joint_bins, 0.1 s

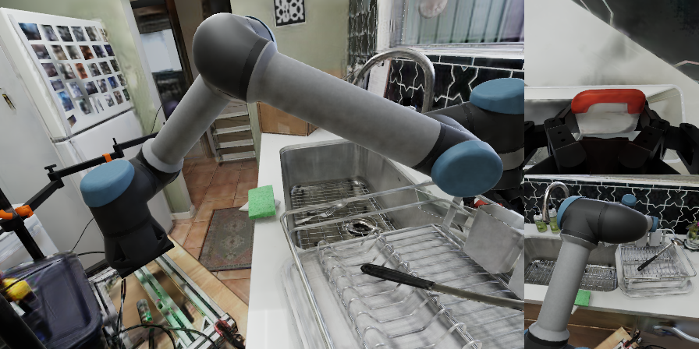R joints -240 -39 67 -131 -80 -47, 562 -634 37, 26 -11 -96, -23 -97 5, 73. Camera -88 -652 435, 58 69 -44, 71 -69 -14

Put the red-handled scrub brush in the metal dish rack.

128 128 128 128 128 128 98
